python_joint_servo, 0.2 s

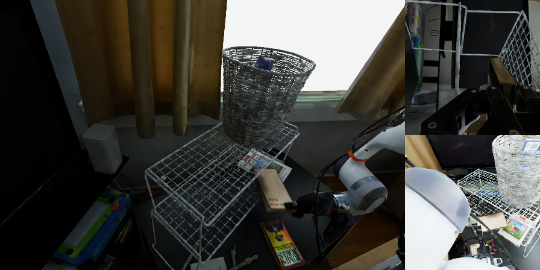R joints -55 72 9 -113 48 93 -92, 324 0 236, 17 98 11, -9 -9 99, 17. Camera 26 450 871, 73 -30 -61, -34 -94 5
arm.servo_j([-0.966, 1.248, 0.156, -1.965, 0.835, 1.618, -1.609])
arm.gripper.move(0.017)

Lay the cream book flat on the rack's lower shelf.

arm.servo_j([-0.897, 1.128, 0.223, -2.200, 1.029, 1.842, -1.594])
arm.gripper.move(0.000)
